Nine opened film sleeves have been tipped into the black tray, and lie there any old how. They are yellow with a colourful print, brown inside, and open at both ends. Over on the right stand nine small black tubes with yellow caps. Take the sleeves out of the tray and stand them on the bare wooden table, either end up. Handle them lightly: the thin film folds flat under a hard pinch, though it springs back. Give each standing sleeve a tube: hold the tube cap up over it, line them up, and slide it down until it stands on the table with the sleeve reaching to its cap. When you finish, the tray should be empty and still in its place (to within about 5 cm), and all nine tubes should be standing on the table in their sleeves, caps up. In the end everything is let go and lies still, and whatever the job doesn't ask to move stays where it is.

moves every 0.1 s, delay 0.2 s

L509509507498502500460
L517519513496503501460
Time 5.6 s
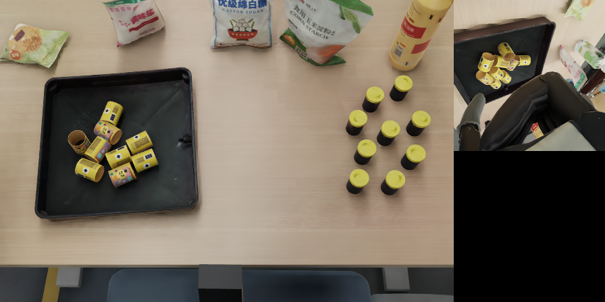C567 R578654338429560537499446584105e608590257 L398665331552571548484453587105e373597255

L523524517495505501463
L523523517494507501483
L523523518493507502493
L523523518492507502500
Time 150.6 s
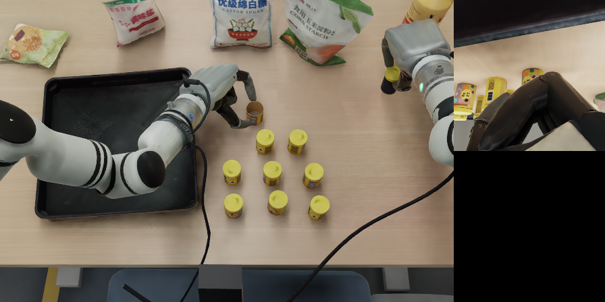C567 R560694366482598501478494597029e580594298 L498705356569571485521500598044e428616302

R470495498500489500500 L469482487501506504500
R470496497500489500500 L468485486501506504500e476474504
R470496496500489500500 L469486486502506504500
R469496496501488500500 L468486485502507505500
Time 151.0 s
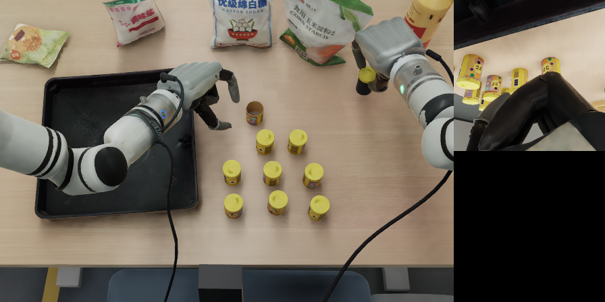C567 R547692365482598498462494592029e578592300 L487696350564574480530500595044e416604305

R469496496501489500500 L468486485502507504500
R469497495500489500500 L468486486502506504500
R468497495500488500500 L468487485501506504500
R469497495500488500500 L469486485502506504500
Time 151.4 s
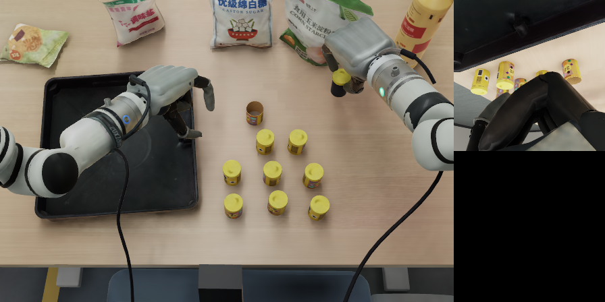C567 R535691363482598496448494585029e576591301 L475691343557578475540500592044e407595304

R470497496500489500500 L467487485502506504500
R473497498500489500500 L468487484502506504500
R474497498500489500500 L468487485502506504500
R478497498501489500500 L471488486502506504500
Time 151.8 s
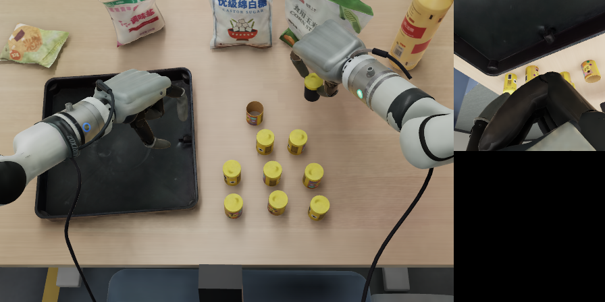C567 R523690361483598493435494576029e573590303 L464686336550582472549499587044e399587301

R481498498501489500500 L473490488502506504500
R485498499501489499500 L478492490502506504500
R486498499501488499500 L481493491502507504500
R488498499501488500500 L485494493502507504500
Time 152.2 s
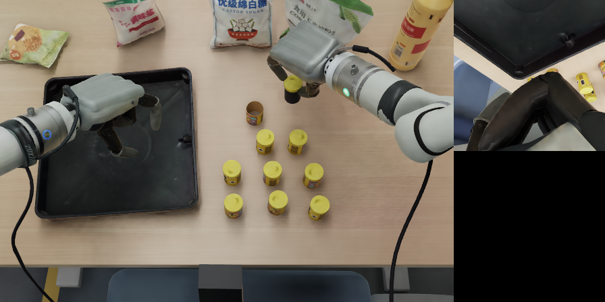C567 R516689359484598490425494566029e571590304 L454681331544585470557499582044e393580297

R491499499501488500500 L486496495503507504500
R492500499501488499500 L489496496503506503500
R493501499501488498500 L490496496503506503500
R495500499501493499500 L493497499502503502500
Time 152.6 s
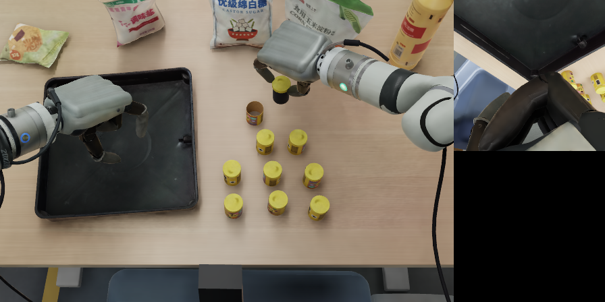C567 R512689359485598488416493553029e570590304 L450679328537588469565500576044e392575295

R495500500501495499500 L494498500502503502500
R494501499500496500500 L495497498502505502500
R494500500501496500500 L494497498502504502500
R496502500 L494497500502503501500
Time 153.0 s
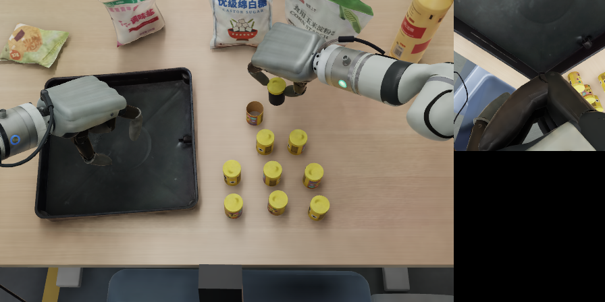C567 R510689358486598487412494547029e568591305 L448679326533589469569500572044e391574295

R498504500 L494497499501502501500
R499504499 L494497498
R500502500 L497498499
hold
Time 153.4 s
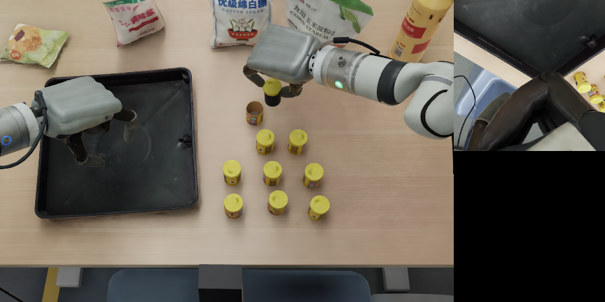C567 R508690358487598487411494545029e567592305 L445678326530590469572500569044e391572294

hold
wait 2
R493501498
R486502496500500502500
R481502495500500504500
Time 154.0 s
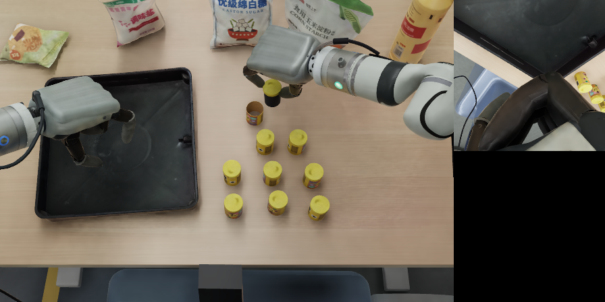C567 R508691359487598488411494544029e567593305 L445677325530590469572500569044e391572294

R484502496501500504500
R490502498501500503500
R495504500501500503500
R497506501
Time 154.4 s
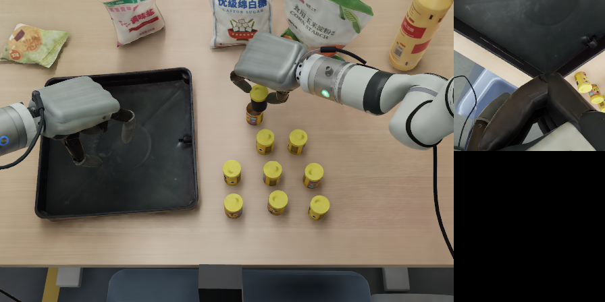C567 R502692356483598488411490544028e566596305 L445677325530590469572500569044e391572294

R499505500
R499504499
R500503500
R500504499
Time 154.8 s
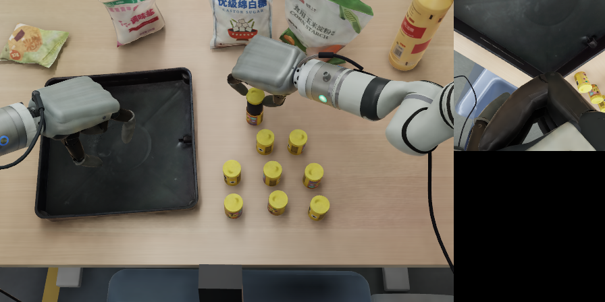C567 R501694357481598489411488544028e565599304 L445677325530590469572500569044e391572294

R500504500
R500505500
R500505500
R500503500
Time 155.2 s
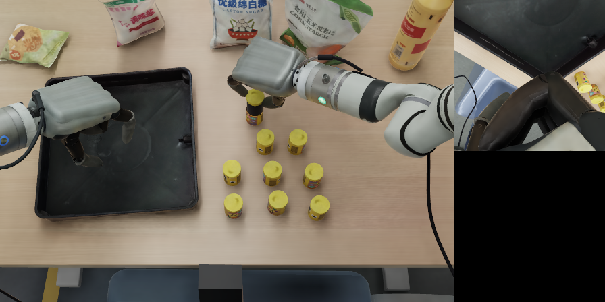C567 R501695357481598489411488544028e565600304 L445677325530590469572500569044e391572294

hold
hold
hold
R501506500
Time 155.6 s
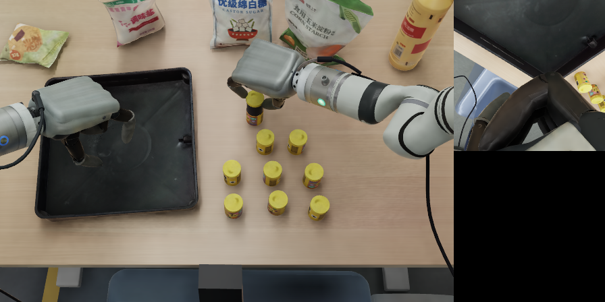C567 R501696357481598489411488544028e564602304 L445677325530590469572500569044e391572294

R501511500
R500515499
R499515499
R500514499
R500513499
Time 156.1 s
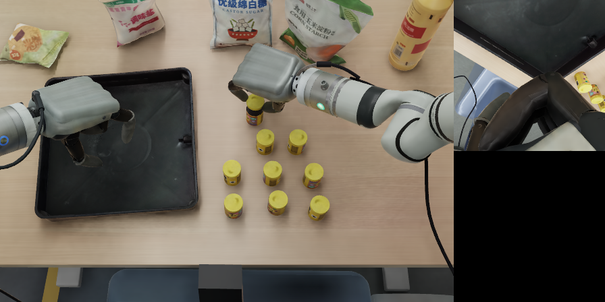C567 R501701357481598489411488544028e562606303 L445677325530590469572500569044e391572294

R500508500500500501527
R499504499500500501527
R501503499500500499515
R501503498500500499505
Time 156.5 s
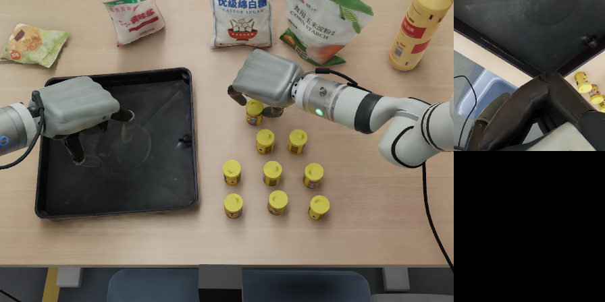C567 R501704357479597489411486544042e561610302 L445677325530590469572500569044e391572294

hold
R500499500
R501489500
R504479500
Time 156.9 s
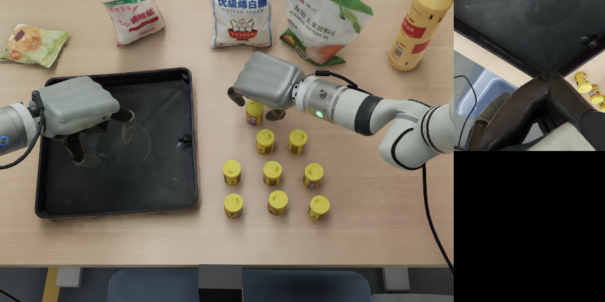C567 R501705356480597489411487544044e562609302 L445677325530590469572500569044e391572294

R513474503
R519475502
R521479502
R520483500
